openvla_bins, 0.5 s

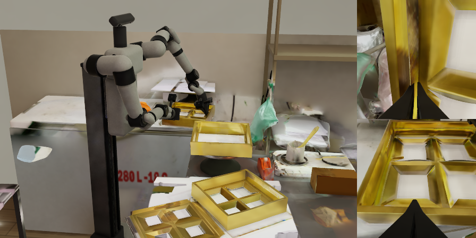R -23 -23 2318, 23 8 97, 97 9 -24, 0. L 169 -25 2398, 29 92 25, -92 20 34, 3. Camera 865, 0 -94 -34

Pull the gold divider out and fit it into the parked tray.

128 130 128 124 127 130 0 128 123 127 127 128 128 0
